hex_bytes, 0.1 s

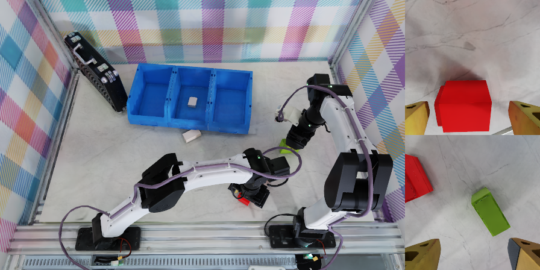R 283 808 456, -15 98 9, 49 0 87, 59. L 128 915 293, 3 100 1, 84 -2 -54, 68. Camera 950, -2 87 50, 100 2 0

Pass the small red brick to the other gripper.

80080080080080080062E7FC7FF8098008008004BA
